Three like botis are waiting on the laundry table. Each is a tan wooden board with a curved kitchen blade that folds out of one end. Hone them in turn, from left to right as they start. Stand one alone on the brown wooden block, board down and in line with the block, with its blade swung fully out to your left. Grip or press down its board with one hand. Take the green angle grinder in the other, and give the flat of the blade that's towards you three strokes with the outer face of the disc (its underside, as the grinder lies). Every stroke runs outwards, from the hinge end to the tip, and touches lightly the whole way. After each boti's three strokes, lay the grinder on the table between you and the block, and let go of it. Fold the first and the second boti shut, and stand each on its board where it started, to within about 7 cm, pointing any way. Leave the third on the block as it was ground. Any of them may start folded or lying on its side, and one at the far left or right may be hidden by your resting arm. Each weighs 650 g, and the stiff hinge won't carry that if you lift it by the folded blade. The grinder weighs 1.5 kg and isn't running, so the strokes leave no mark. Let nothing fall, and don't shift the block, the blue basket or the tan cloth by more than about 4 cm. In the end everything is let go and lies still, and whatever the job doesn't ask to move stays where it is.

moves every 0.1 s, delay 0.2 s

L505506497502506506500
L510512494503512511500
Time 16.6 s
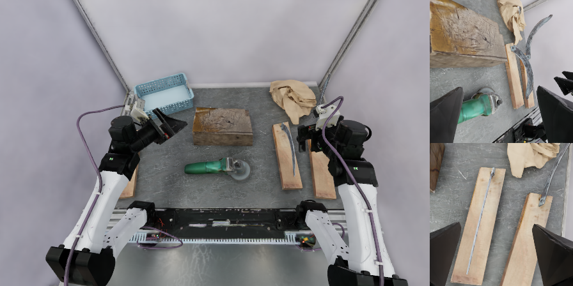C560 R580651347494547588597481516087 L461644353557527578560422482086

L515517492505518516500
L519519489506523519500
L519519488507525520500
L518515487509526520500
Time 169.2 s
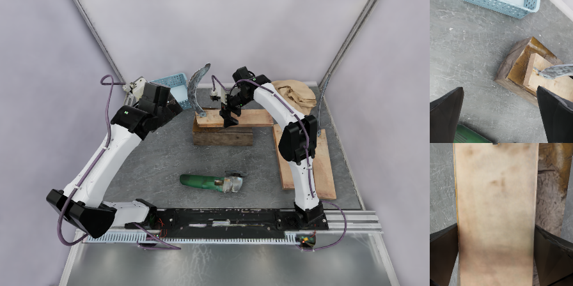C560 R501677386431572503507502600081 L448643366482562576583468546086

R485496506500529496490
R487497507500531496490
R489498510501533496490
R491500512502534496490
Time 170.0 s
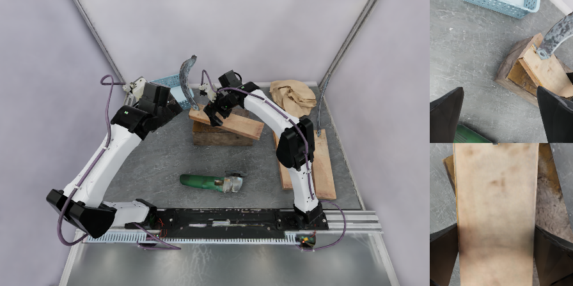C560 R491677386441577527547505588081 L448643366482562576583468546086

R494496515509536500490
R496497516509534500490
R499497517509530501490
R501497517510527501490
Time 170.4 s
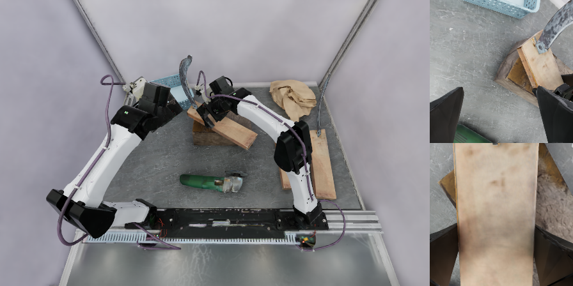C560 R487679385451578540567504574081 L448643366482562576583468546086

R503499518510526500490
R503500516510525499490
R502499515510524499490
R502499515510520499490
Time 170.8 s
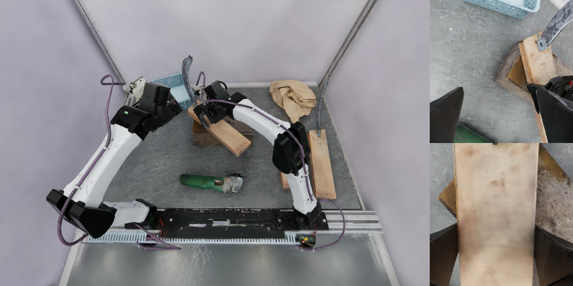C560 R486680385458578547578504563081 L448643366482562576583468546086

R504499516509516499490
R506500516509513499490
R507500517509512498490
R507500517509511498490
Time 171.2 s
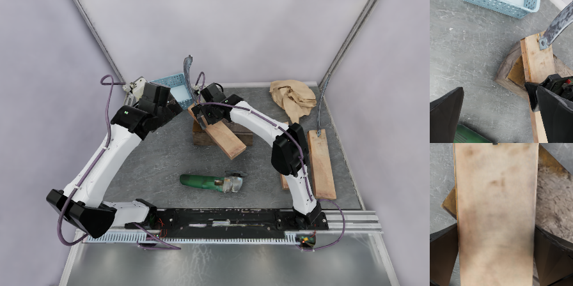C560 R484680385461577551582504557081 L448643366482562576583469546086

R508500517509511498490
R507500516508510498490
R507498513508508498490
R505494511507507498490
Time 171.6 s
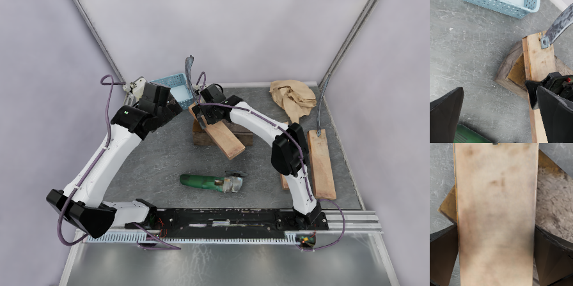C560 R485681386464576554585502553081 L448643366482562576583469546086

R504494509506505498490
R504494506504503498490
R503495504502502499490
R503496502
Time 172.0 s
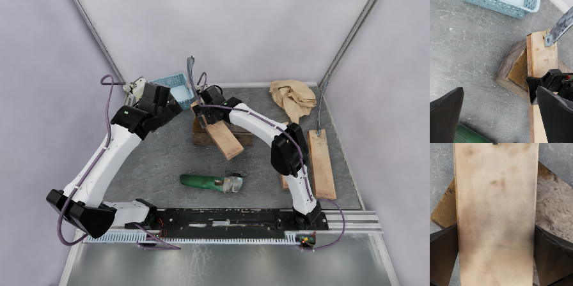C560 R486681388468574559587499549081 L448643366482562576583469546086

R502496501
R501496500
R500496500
R500496500
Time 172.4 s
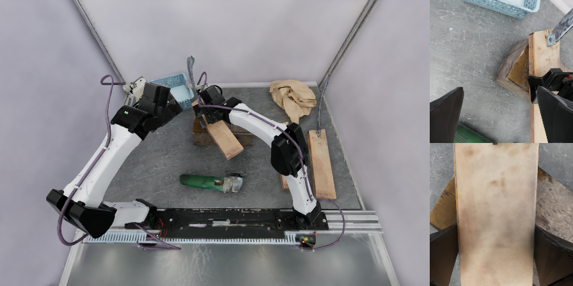C560 R486681389469574560587498549081 L448643366482562576583469546086

R500496500
R500497500
R500496500
R500496500
R500496501
R499496501
R499498500
hold
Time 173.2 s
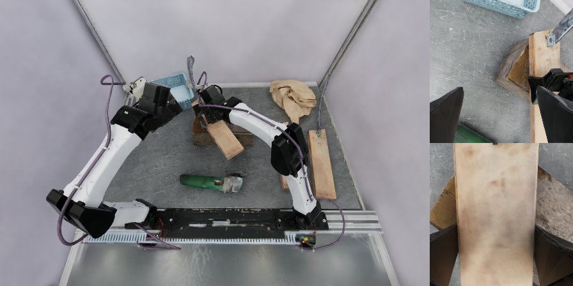C560 R486680389469574560587498549081 L448643366482562576583469546086

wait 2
R500508499
R500515500
R500520499
R500526499
R500528498
